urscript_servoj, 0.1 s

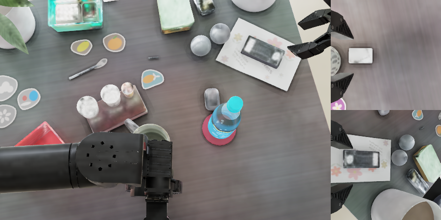R joints -38 -47 28 -80 -1 41 70, 574 -327 119, 26 43 -87, 85 -52 0, 69. L joints -70 40 -96 -127 -27 -6 -87, 237 61 97, 0 0 -100, 13 99 0, 66. Camera 182 41 967, 27 -2 -96, -9 -100 0
servoj([-0.6579, -0.8215, 0.4877, -1.3951, -0.0219, 0.7105, 1.2287]) # right
rq_move(93) # right
servoj([-1.2261, 0.6926, -1.6835, -2.2124, -0.4724, -0.1100, -1.5204]) # left
rq_move(100) # left

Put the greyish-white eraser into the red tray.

servoj([-1.2220, 0.6889, -1.6925, -2.2043, -0.4861, -0.1124, -1.5078]) # left
